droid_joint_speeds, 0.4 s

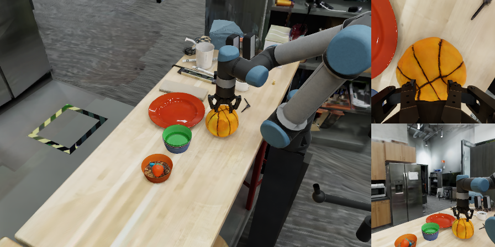R joints -197 -110 148 -127 -90 50, 290 50 97, -1 0 -100, -92 -38 1, 44. Camera -32 1098 1051, 31 -66 -68, -90 -43 0

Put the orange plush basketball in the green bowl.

[0.18, -0.16, -0.42, 0.59, 0.00, 0.18, 0.95]
